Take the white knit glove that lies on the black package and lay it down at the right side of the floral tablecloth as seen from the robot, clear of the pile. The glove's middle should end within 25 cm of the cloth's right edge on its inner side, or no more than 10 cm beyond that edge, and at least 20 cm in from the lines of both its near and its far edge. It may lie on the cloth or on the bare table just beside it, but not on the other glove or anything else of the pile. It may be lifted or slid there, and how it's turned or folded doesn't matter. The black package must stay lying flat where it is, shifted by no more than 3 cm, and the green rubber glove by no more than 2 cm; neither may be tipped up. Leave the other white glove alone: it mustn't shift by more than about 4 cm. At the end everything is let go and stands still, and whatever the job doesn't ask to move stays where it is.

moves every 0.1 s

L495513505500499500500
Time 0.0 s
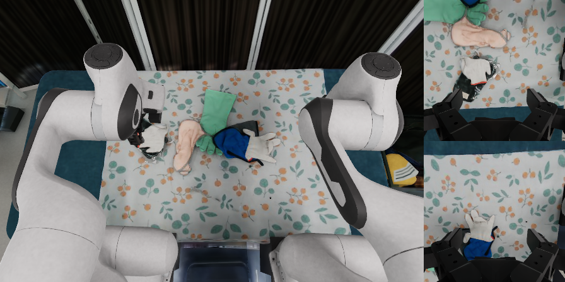C569 R582697330501600501496501400085e575614211 L456697336500600501493501400085e450614217

L491527510500498500500
L489531511
L485541512499497500500
L482545514498497501500
L480549516499497501500
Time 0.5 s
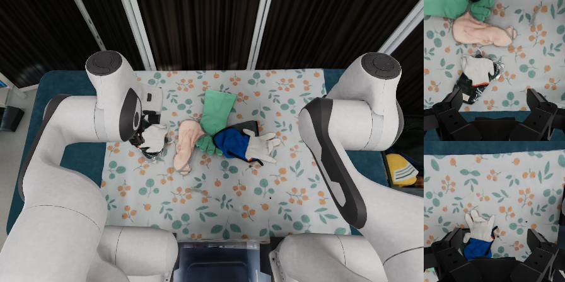C569 R582697330501600501496501400085e575614211 L454707340501600502496502400085e451611223

L482540513499497501500
L482541514498498501500
L481542515499498501500
L480546517499498502500
L482539513
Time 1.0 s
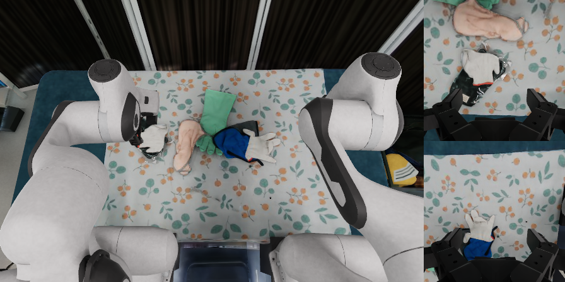C569 R582697330501600501496501400085e575614211 L449721345501600502501502400085e451608236

L482541512498499501500
L482543514499498501500
L480547516
L482540512
L482543512498499501500
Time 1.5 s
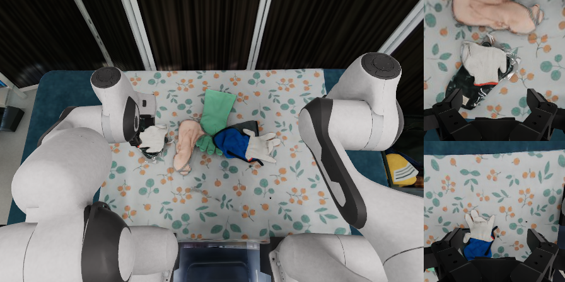C569 R582697330501600501496501400085e575614211 L444735349501600502504502400085e451606251

L482545513498499501500
L482546515499498501500
L484540514
L486537514
L488533513
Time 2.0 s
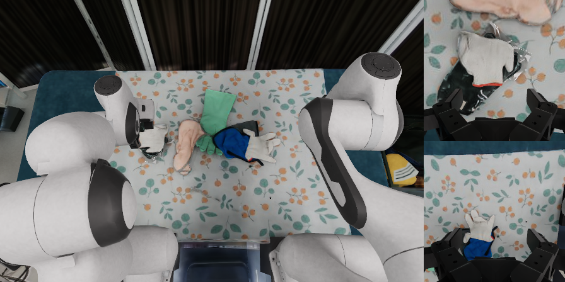C569 R582697330501600501496501400085e575614211 L440748351500600501507501400085e450607265

L490529512
L491526511
L492523510499500500500
L493520509
L493517508
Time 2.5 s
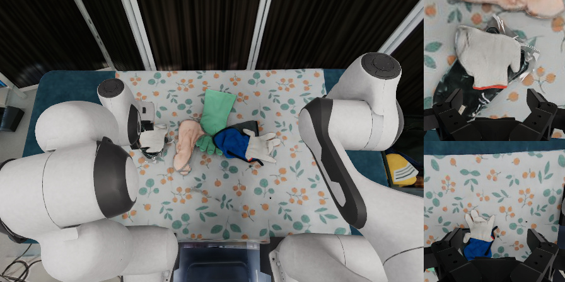C569 R582697330501600501496501400085e575614211 L439755353499600500507500400085e450609274

L493516508
L493515508
L493515507
L494513507
L494510506
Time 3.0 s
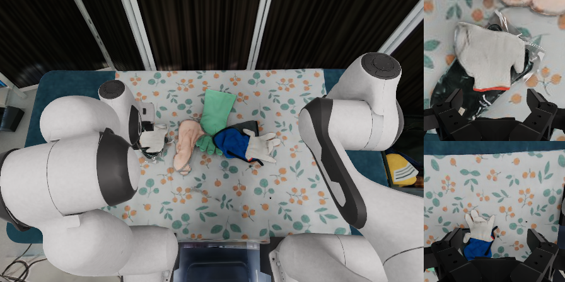C569 R582697330501600501496501400085e575614211 L438758354499600500507500400085e449610278

L495508506
L495506505
L495505505
L495505505
L496504504
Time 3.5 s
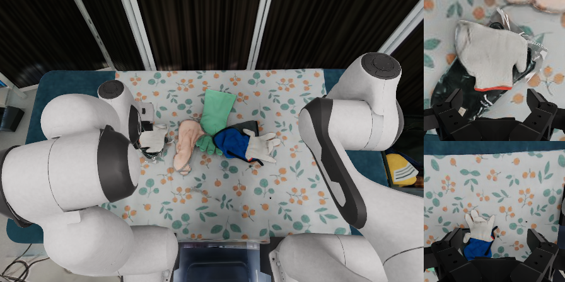C569 R582697330501600501496501400085e575614211 L437759355499600500507500400085e449610280

L497504503
L499502502
L501501501
hold
L502499499
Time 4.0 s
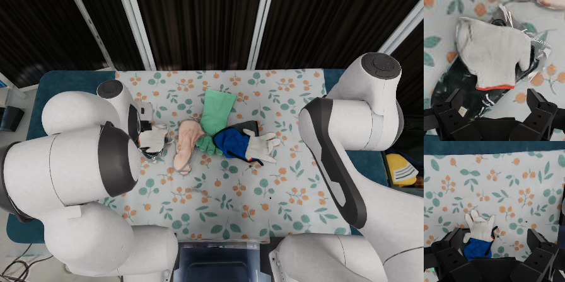C569 R582697330501600501496501400085e575614211 L437760355500600500507500400085e449611282

L502499499
L502499499
L502499499
L502499499
L501499499
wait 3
L501508499500498500500
L501516499
L501522499
L501521498
L500521498
L500518499
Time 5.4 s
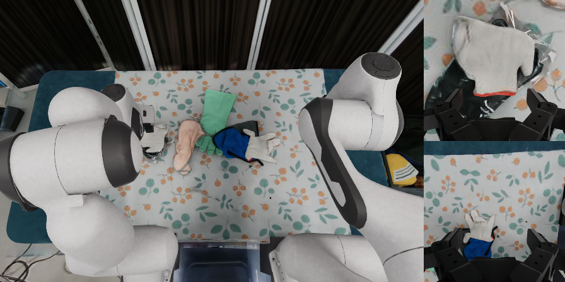C569 R582697330501600501496501400085e575614211 L437765355500600500508500400085e449613286

L499516500
L499515500
L499514501
L498514501
L498514502
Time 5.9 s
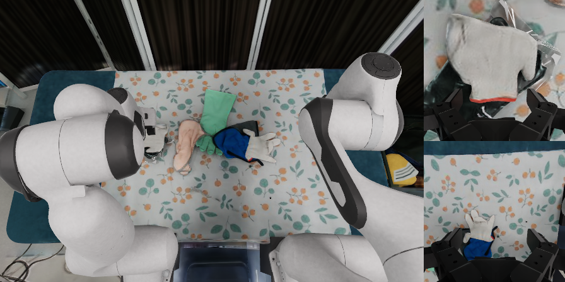C569 R582697330501600501496501400085e575614211 L438769354500600500509500400085e449615290

L498512502
L498509503
L498506504
L497504504
L497504504
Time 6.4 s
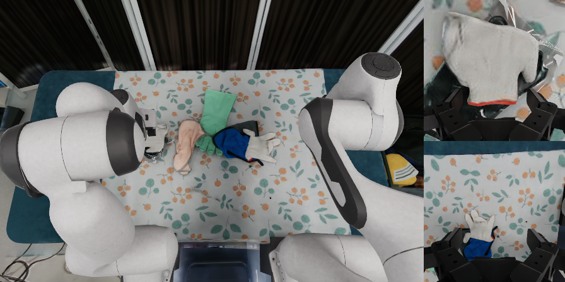C569 R582697330501600501496501400085e575614211 L438771354499600500509500400085e449616292

L497504504
L498504503
L499503502
L500502501
hold
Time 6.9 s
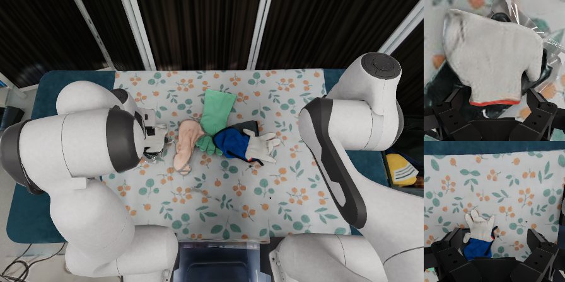C569 R582697330501600501496501400085e575614211 L437772355500600500509500400085e449616293

hold
hold
hold
L500499500500499500460
L500499500500499500460
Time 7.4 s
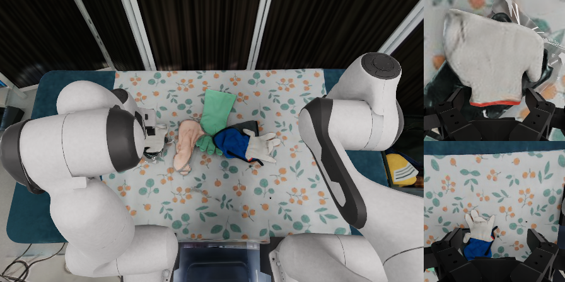C569 R582697330501600501496501400085e575614211 L437772355500600500509500400077e449616293

L500499500500500500460
L500499499500500500460
L500499498500500500460
L500500498500500500460
L500500498500500500460
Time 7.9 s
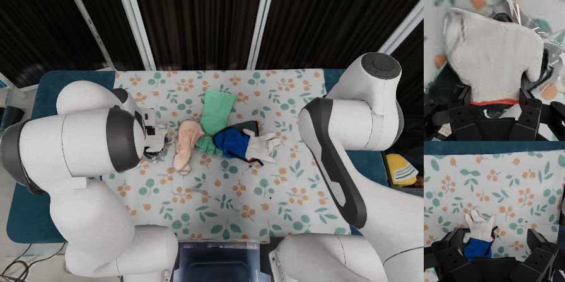C569 R582697330501600501496501400085e575614211 L437772356500600500509500400061e449616292

L500500498500500500460
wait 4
L500487498
L500475498
L504453499
L508435498
L507443497
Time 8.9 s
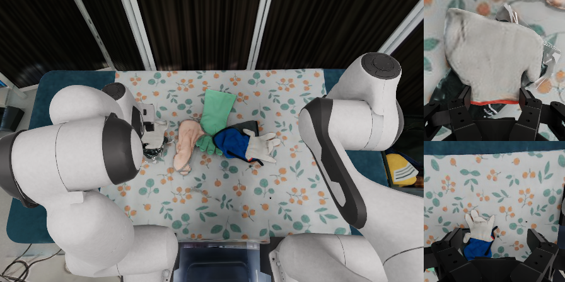C569 R582697330501600501496501400085e575614211 L438763357500600501508501400061e449613286

L506458495
L504477492
L503491490498498501490
L502498493
L501499497
